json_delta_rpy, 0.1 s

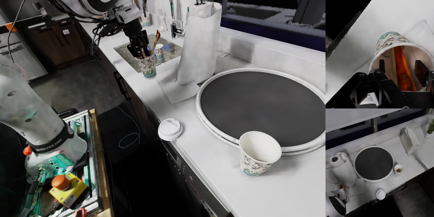R 430 174 170, 16 -3 -99, 68 73 8, 50. Camera 282 -495 476, 19 71 -68, 91 -39 -16

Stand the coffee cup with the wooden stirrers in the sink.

{"arm": {"position": {"x": 3.4, "y": 13.0, "z": 0.1}, "rotation": {"roll": 0.1, "pitch": 0.0, "yaw": 0.6}, "grip": 0.57}}
